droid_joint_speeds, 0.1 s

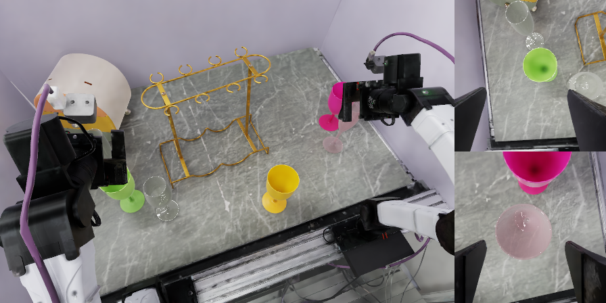R joints -13 63 58 -43 1 0, 277 -368 200, 66 -16 -74, -22 -97 1, 92. L joints -1 58 86 -63 -2 16, 250 317 353, 82 1 -57, -15 -96 -23, 91. Camera -85 147 833, 49 -16 -86, -32 -95 0

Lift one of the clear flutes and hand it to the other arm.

[0.01, 0.05, -0.07, 0.13, 0.01, 0.01, 0.00, 0.00, 0.00, 0.00, 0.00, 0.00, 0.00, 0.01]
